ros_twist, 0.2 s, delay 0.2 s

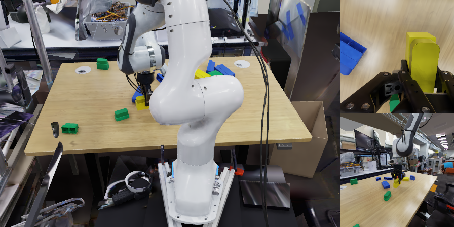R 461 235 82, 0 2 -100, -90 -44 -1, 32. Camera -683 -9 917, 78 9 -61, 11 -99 -1

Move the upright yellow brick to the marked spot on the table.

twist: {linear: {x: 0.002, y: 0.005, z: -0.043}, angular: {x: 0.00, y: -0.02, z: 0.02}}
gripper: {position: 0.000}
